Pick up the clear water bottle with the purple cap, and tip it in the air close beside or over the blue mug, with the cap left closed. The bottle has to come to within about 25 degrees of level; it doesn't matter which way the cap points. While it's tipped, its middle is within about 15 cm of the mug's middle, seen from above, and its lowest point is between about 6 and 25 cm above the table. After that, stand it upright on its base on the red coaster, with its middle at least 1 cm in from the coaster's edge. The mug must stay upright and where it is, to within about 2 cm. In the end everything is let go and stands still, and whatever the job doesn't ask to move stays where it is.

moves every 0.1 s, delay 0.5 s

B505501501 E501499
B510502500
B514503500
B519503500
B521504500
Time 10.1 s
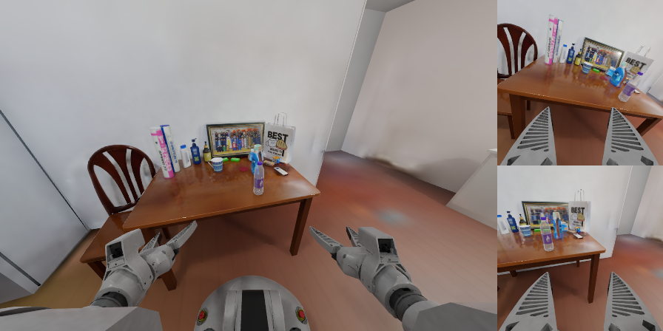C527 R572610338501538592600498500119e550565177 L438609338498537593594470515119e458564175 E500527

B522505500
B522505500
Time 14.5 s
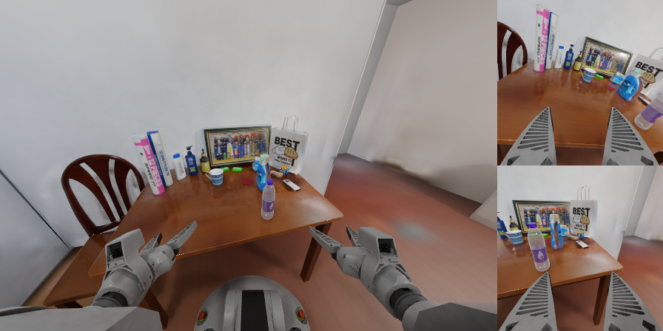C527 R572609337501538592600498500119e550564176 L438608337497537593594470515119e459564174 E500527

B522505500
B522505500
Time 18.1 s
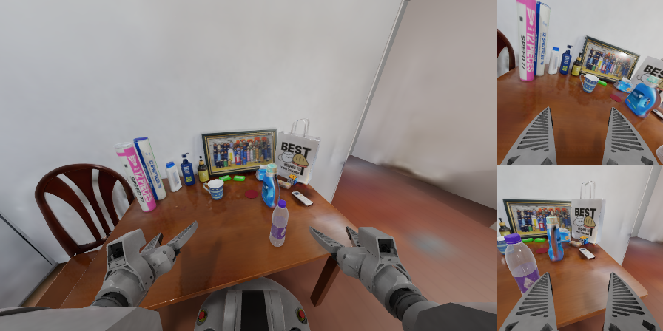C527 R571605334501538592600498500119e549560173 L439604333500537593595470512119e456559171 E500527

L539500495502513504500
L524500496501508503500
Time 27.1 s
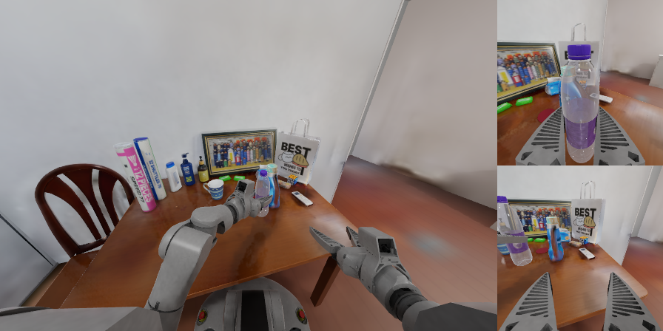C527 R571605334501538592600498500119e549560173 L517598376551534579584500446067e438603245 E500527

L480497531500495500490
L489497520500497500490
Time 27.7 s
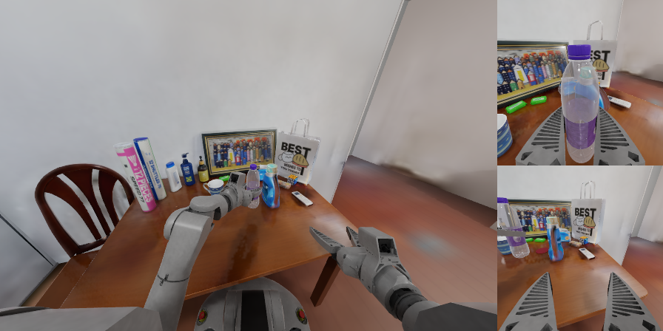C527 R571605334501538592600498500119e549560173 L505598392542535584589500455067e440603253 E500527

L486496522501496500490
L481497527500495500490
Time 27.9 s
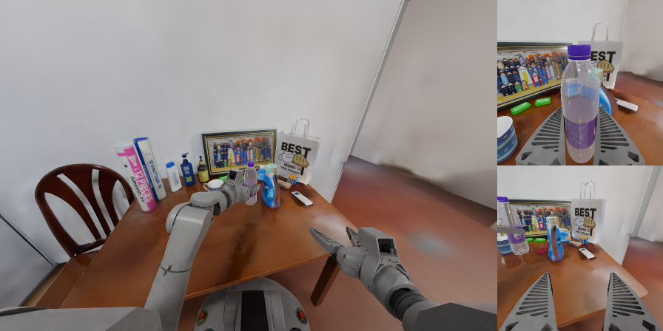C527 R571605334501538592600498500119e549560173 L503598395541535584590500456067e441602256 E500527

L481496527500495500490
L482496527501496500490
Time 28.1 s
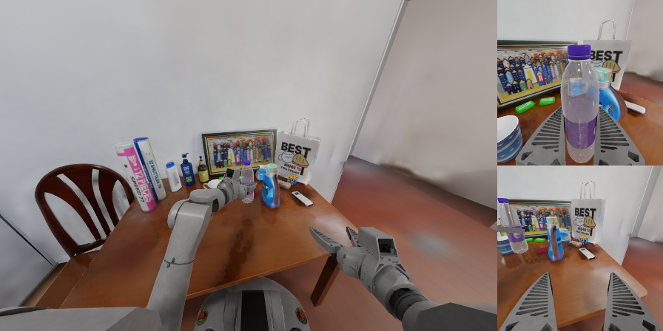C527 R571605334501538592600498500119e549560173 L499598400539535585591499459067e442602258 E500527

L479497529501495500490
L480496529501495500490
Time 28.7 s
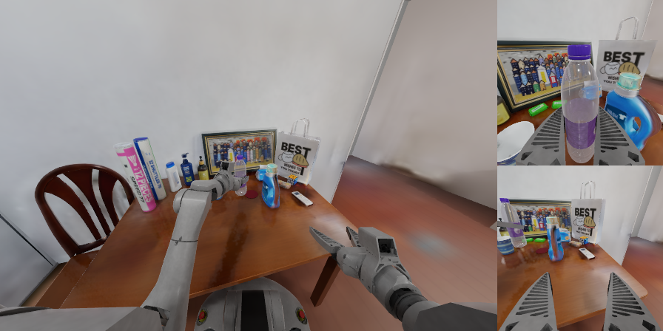C527 R571605334501538592600498500119e549560173 L489597414531535588595500467067e444600267 E500527

L496496515497493486490
L497498513496492483490
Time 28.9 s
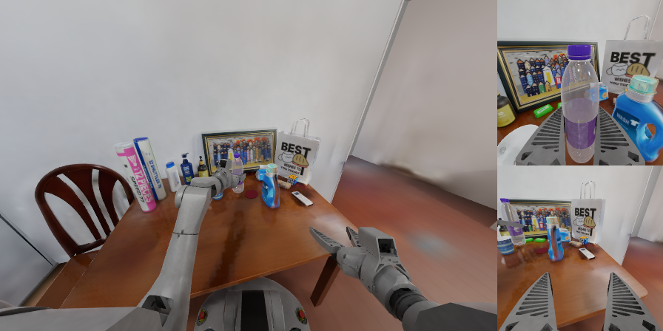C527 R571605334501538592600498500119e549560173 L484597421527535590596500471067e444599271 E500527

L499498511496492482490e518496506
L503498506498496488490e504498504
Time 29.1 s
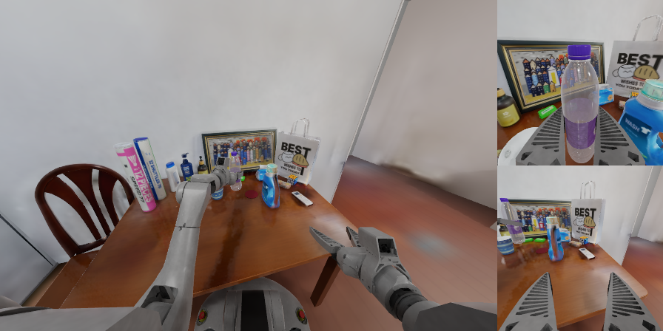C527 R571605334501538592600498500119e549560173 L481597424525535590597497475067e446598273 E500527

L501499505497496489490
L497501506496495487490
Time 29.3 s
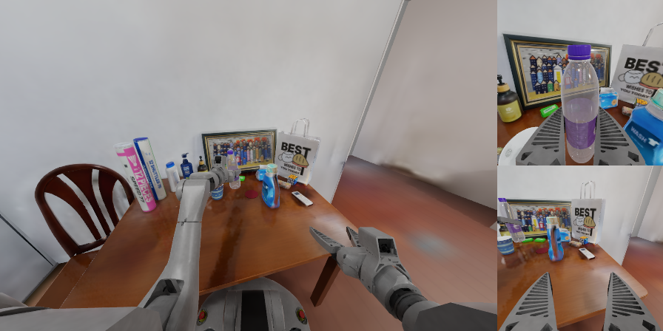C527 R571605334501538592600498500119e549560173 L477596428522535591597486482067e451597275 E500527

L503499504497496488490e507498503
L504498504498496488490e504498502
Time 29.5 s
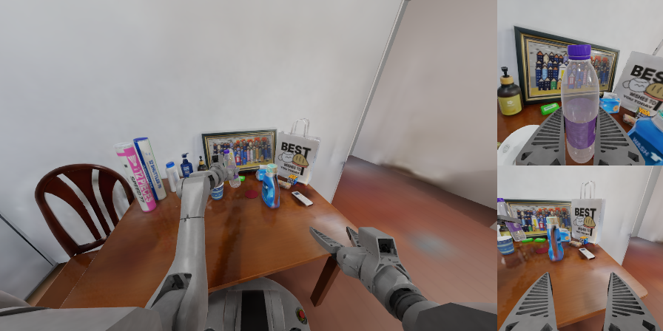C527 R571605334501538592600498500119e549560173 L476596430520534592596473489067e454596276 E500527

L499500505497495487490
L499499505498495488490
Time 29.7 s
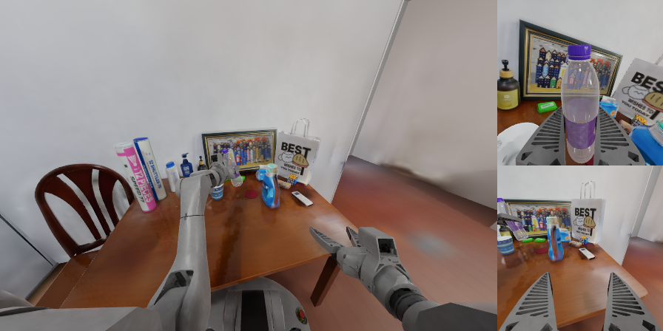C527 R571605334501538592600498500119e549560173 L475596431520535592594467492067e457596277 E500527

L504495505498495486490
L502496505497494482490e506498502
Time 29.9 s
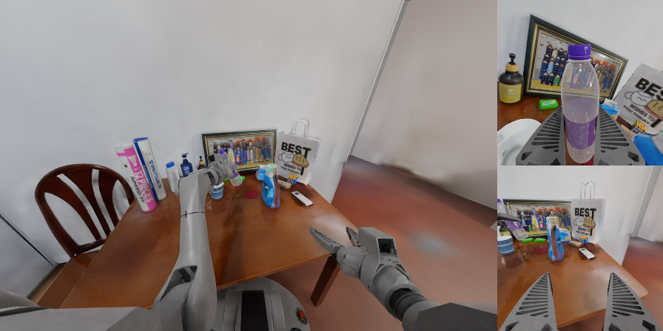C527 R571605334501538592600498500119e549560173 L475595432520535592591458496067e458595278 E500527

L503496504496492478490e499500500
L501498502496492477490
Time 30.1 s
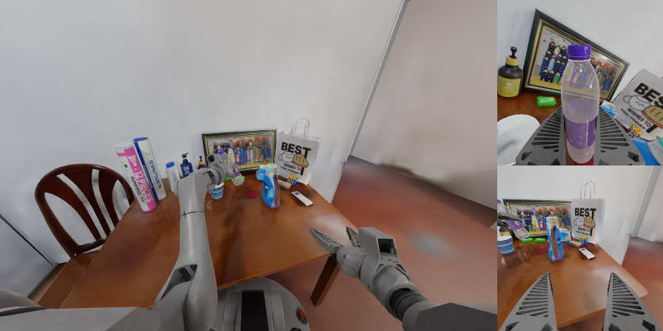C527 R571605334501538592600498500119e549560173 L474596432519535592588453499067e459595278 E500527

L498501501494490474490
L501501500493489470490
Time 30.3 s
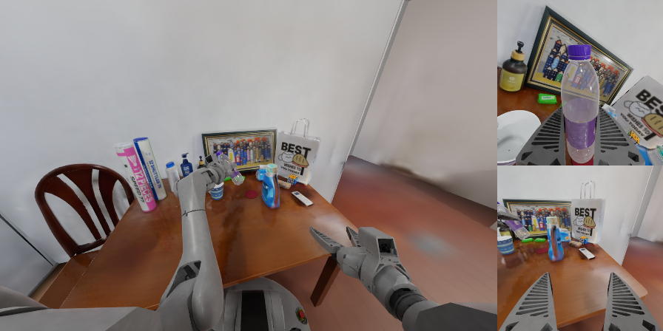C527 R571605334501538592600498500119e549560173 L473596433519535592584446504067e463594278 E500527

L501501500493489469490
L499504500493489470490
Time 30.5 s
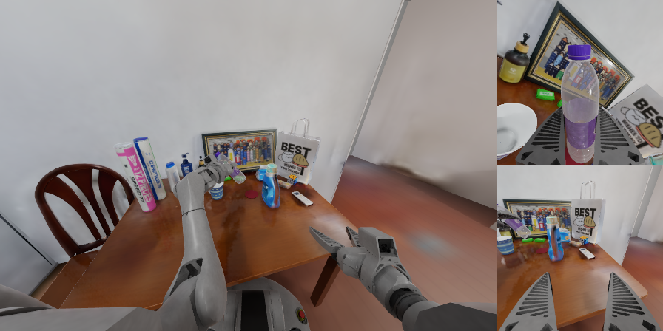C527 R571605334501538592600498500119e549560173 L474596434519535592575435509067e464594279 E500527

L499504500494490476490
L501503499496492481490e497503495
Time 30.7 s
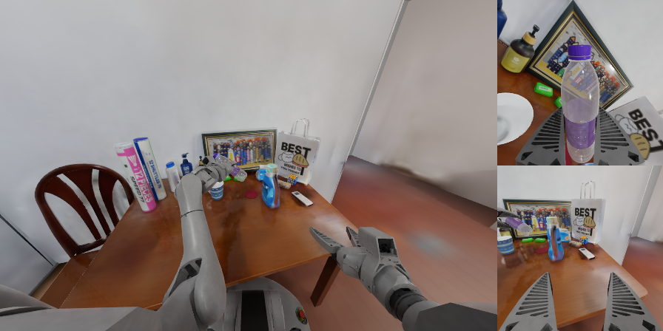C527 R571605334501538592600498500119e549560173 L474595434519534592563424516067e464594278 E500527

L501502499498496489490e496502497
L499505499499499496490
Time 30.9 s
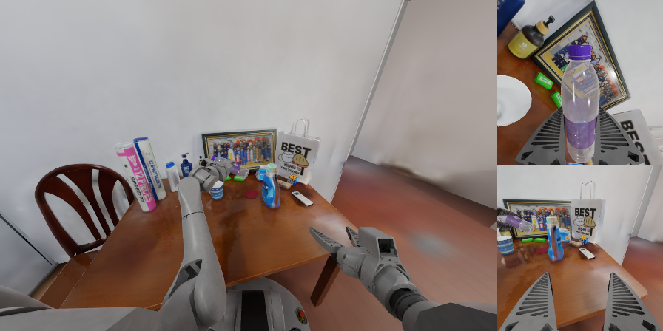C527 R571605334501538592600498500119e549560173 L474594435520534592538411525067e464594277 E500527

L501502499
L501501500
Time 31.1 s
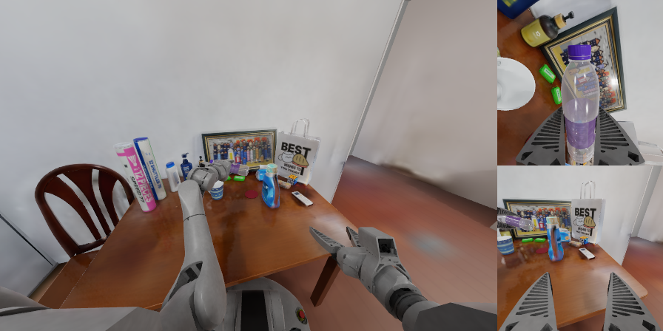C527 R571605334501538592600498500119e549560173 L473595435519534592520407531067e464595276 E500527

hold
hold
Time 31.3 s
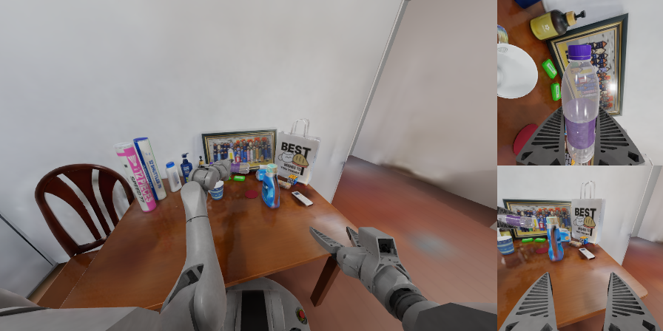C527 R571605334501538592600498500119e549560173 L474594435519534592512406532067e464595276 E500527

hold
hold
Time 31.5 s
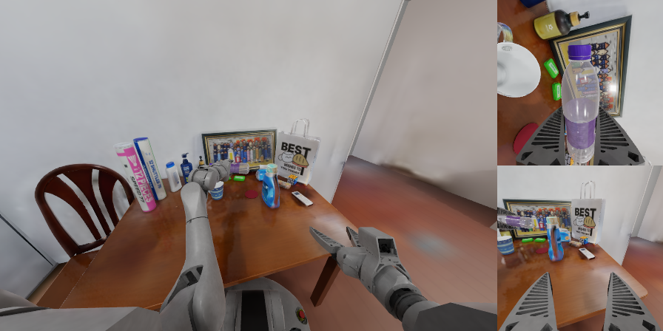C527 R571605334501538592600498500119e549560173 L474595434519534592511406533067e463595275 E500527

hold
hold
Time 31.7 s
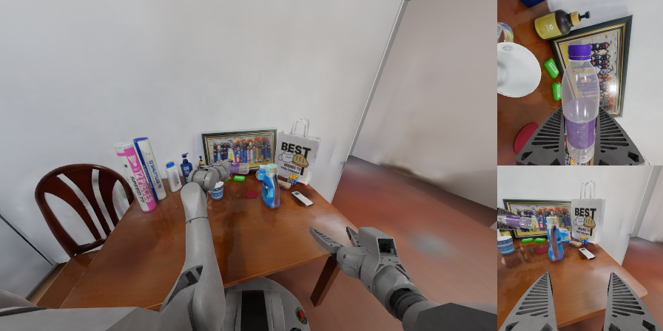C527 R571605334501538592600498500119e549560173 L474595434519534592510406533067e463595275 E500527

L500500500501503507490
L500500500503505514490
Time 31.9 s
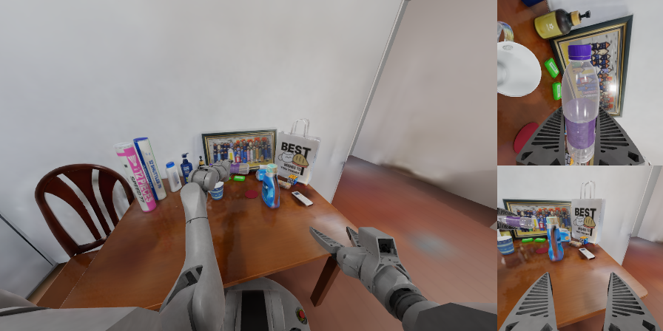C527 R571605334501538592600498500119e549560173 L474595434519534592510406533067e463595275 E500527

L501500500505508523490
L499502499505510527490e450503504
L497502499506511532490e443500506
L490504500507511535490
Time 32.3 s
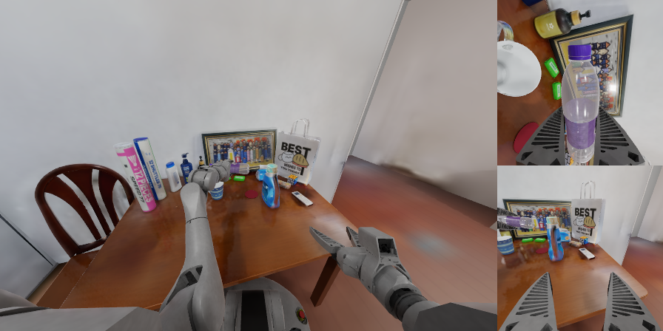C527 R571605334501538592600498500119e549560173 L474595434519534592512406532067e462596276 E500527

L491503500507512536490
L494500500508512536490
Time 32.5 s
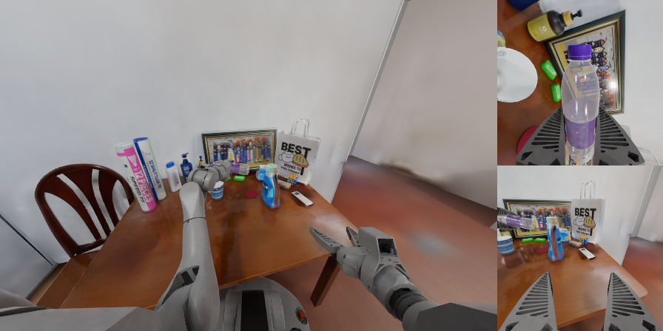C527 R571605334501538592600498500119e549560173 L475595435519534592527408528067e456596276 E500527

L493499501508512535490
L493499501507511534490
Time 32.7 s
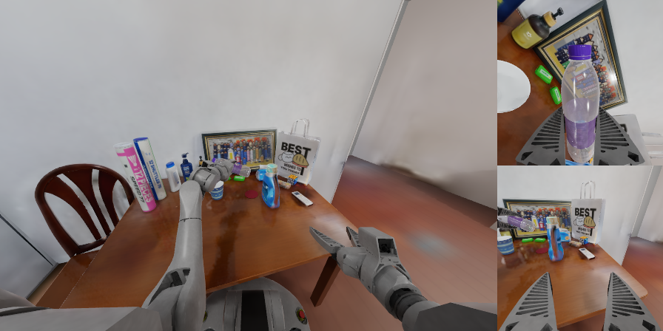C527 R571605334501538592600498500119e549560173 L476595434520534592547414521067e447596277 E500527

L492498502506509530490
L493497502506508526490
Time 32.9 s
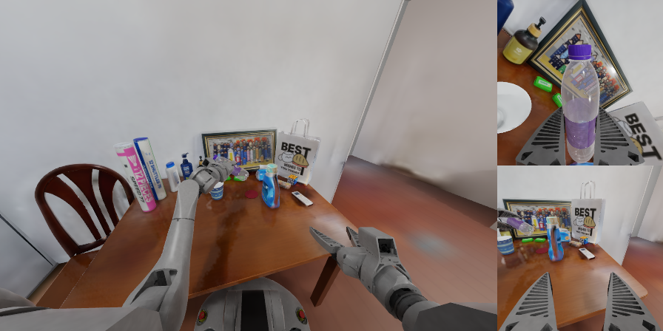C527 R571605334501538592600498500119e549560173 L475596434520535592568428512067e438595278 E500527

L496498502506509522490
L499498502505510519490
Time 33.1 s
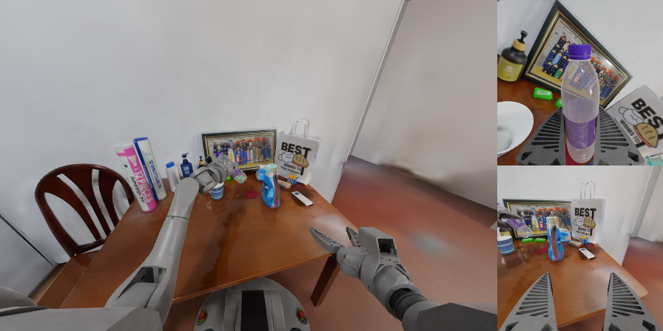C527 R571605334501538592600498500119e549560173 L476596434520534592584446502067e430592280 E500527

L505500503505512516490
L511502503505514514490
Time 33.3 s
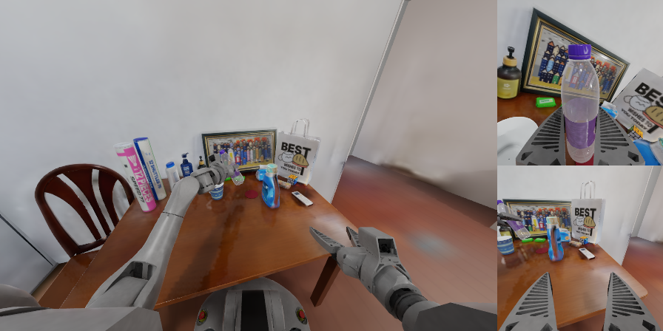C527 R571605334501538592600498500119e549560173 L476596434520535592592460495067e425590282 E500527

L517505505504516509490
L522504506503518505490
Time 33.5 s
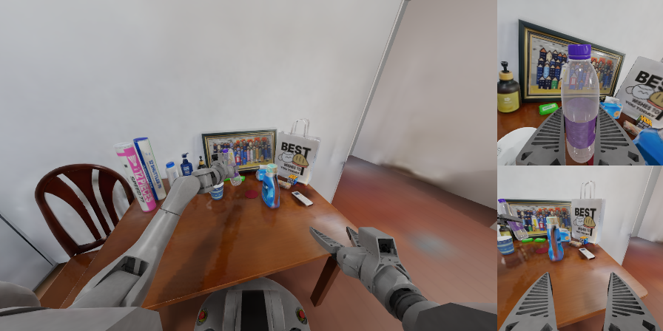C527 R571605334501538592600498500119e549560173 L476596434521535591597479486066e418585284 E500527

L525504507502518502490
L525503508502518501490e500482519
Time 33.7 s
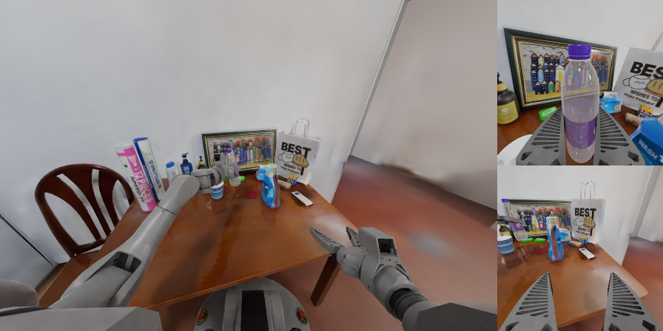C527 R571605334501538592600498500119e549560173 L478597434524535591597488479066e415583285 E500527

L527503508502519501490
L529504507502519501490
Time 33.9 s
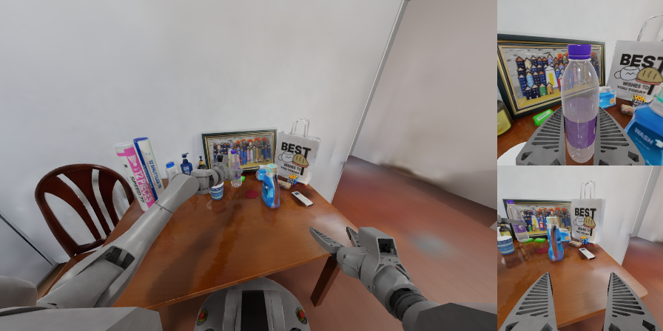C527 R571605334501538592600498500119e549560173 L484599433535535587593497464066e410578287 E500527

L526508508502517501490
L520511509502513500490
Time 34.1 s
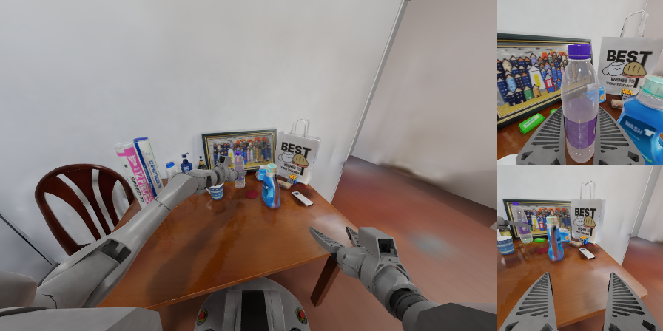C527 R571605334501538592600498500119e549560173 L491602433547535581587498451066e409574290 E500527

L516512508502510500490
L509505505502505500490
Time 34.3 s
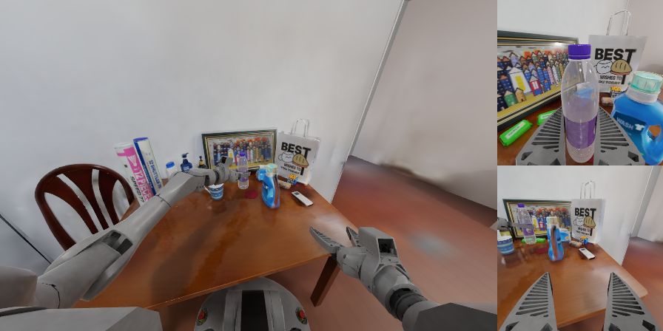C527 R571605334501538592600498500119e549560173 L495603434555535576581498442066e409571293 E500527

L504505504
L502510503
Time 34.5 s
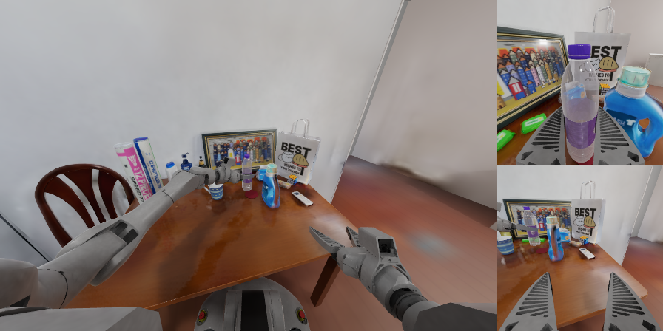C527 R571605334501538592600498500119e549560173 L503607434567536565570498429066e412566299 E500527

L502513502501501501490
L503511501
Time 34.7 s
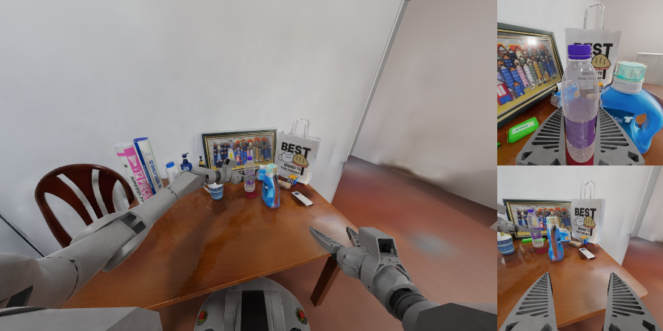C527 R571605334501538592600498500119e549560173 L505610435571535561566498425066e414564303 E500527

L502507502
L502506501
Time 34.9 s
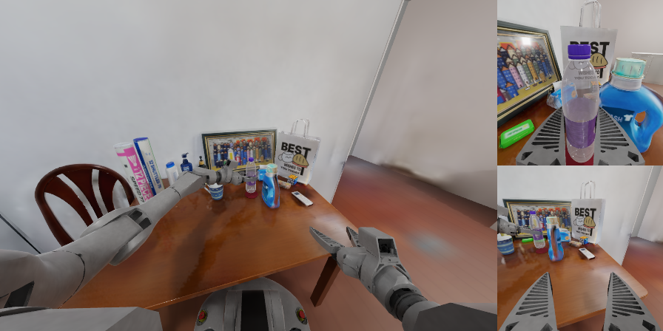C527 R571605334501538592600498500119e549560173 L507611435573534560564498423066e417564305 E500527

L502505501
L502503501
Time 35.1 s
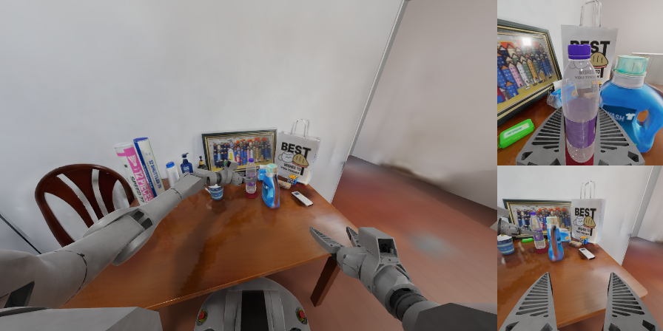C527 R571605334501538592600498500119e549560173 L507615435573535559564498423066e418564305 E500527

L501504501
L501505501
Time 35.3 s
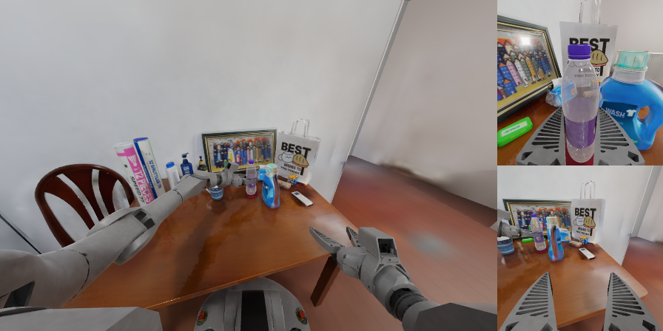C527 R571605334501538592600498500119e549560173 L507616436573534559564498423066e419564306 E500527

L501505501
L501502501
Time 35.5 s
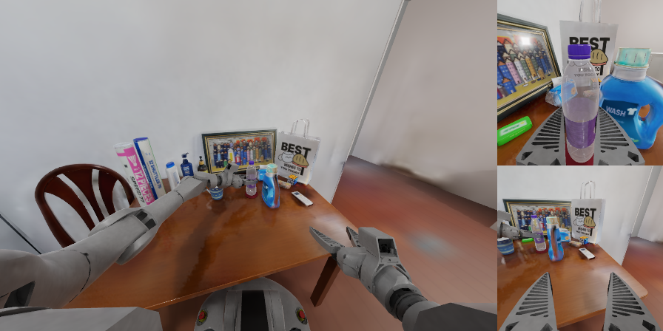C527 R571605334501538592600498500119e549560173 L507617436573534559564498423066e419564306 E500527

hold
hold
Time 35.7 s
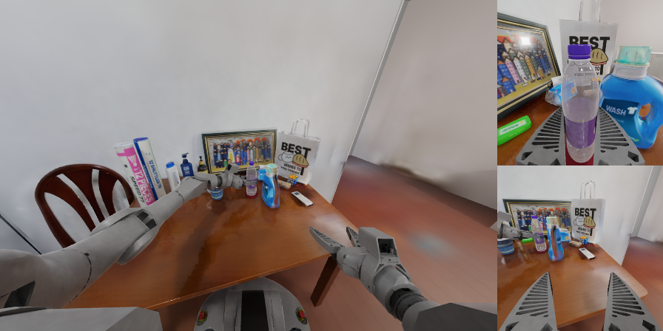C527 R571605334501538592600498500119e549560173 L508618436573534559564498423066e420564306 E500527

hold
hold
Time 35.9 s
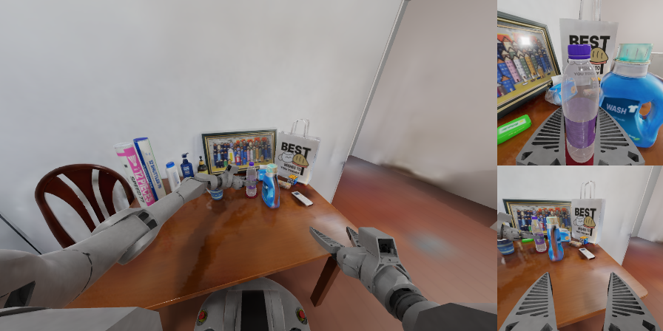C527 R571605334501538592600498500119e549560173 L508619436573534559564498423066e420564306 E500527

L500501500500501501537
L500501500500501501537
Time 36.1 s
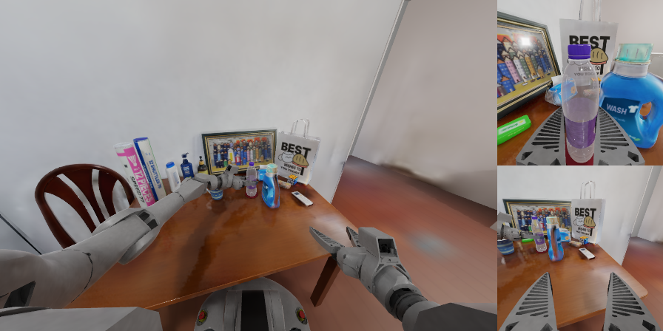C527 R571605334501538592600498500119e549560173 L508619436573534559564498423066e420565306 E500527

L500500500500500500525
L500499500500500500505
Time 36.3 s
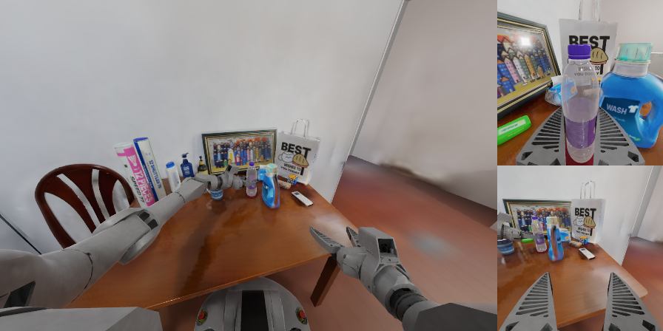C527 R571605334501538592600498500119e549560173 L508619436573534559563499423066e420564306 E500527

hold
hold
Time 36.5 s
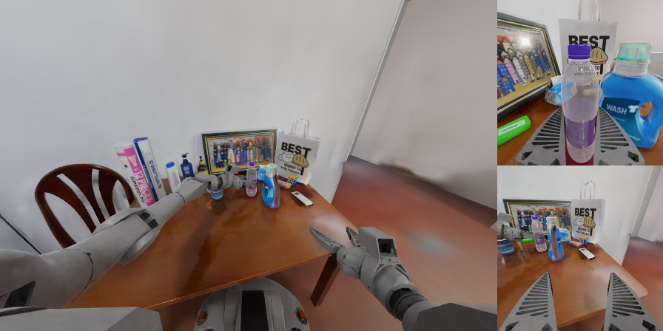C527 R571605334501538592600498500119e549560173 L508619436573534559563499422076e421564307 E500527

hold
L494498496
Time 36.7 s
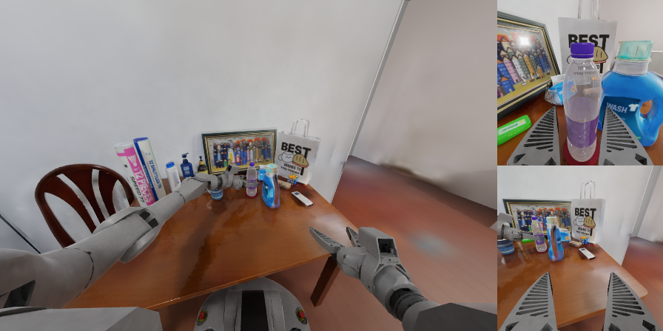C527 R571605334501538592600498500119e549560173 L508619436573535559563499422100e421564307 E500527

L489495492
L479493485
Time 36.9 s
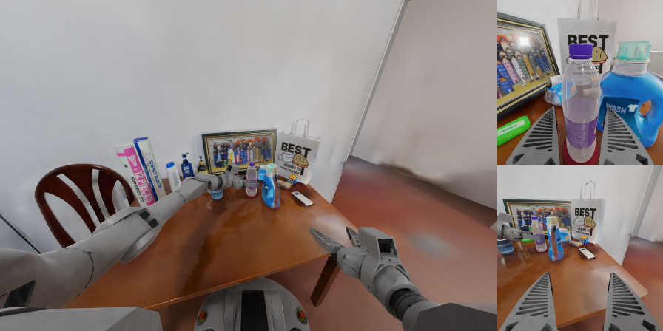C527 R571605334501538592600498500119e549560173 L508619436573535559563500422101e421564307 E500527

L473491479
L473493479
L472485478
